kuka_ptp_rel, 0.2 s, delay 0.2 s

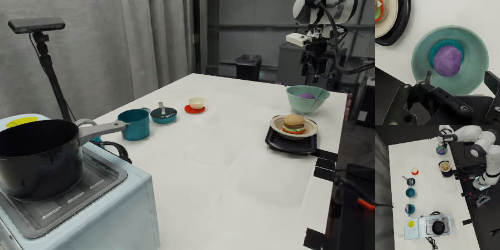R joints -39 31 -20 -97 15 127 80, 380 -562 139, 3 -1 -100, 58 -82 2, 88. Camera 275 499 441, 49 -74 -46, -84 -54 -4

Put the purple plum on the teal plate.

PTP_REL {A1 -0.06, A2 0.07, A3 0.07, A4 0.28, A5 -0.10, A6 -0.33, A7 -0.02}
